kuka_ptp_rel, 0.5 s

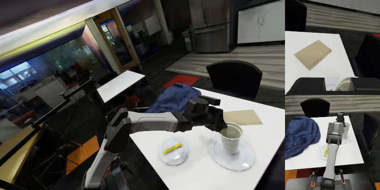R joints -16 144 107 7 4 -14, 624 -199 160, 82 -30 -49, -20 -95 24, 9. Camera 260 -397 692, 29 81 -50, 76 -52 -39

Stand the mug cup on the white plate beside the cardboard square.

PTP_REL {A1 -0.07, A2 1.40, A3 -0.72, A4 2.21, A5 -0.06, A6 -0.04}
GRIP(3.3)
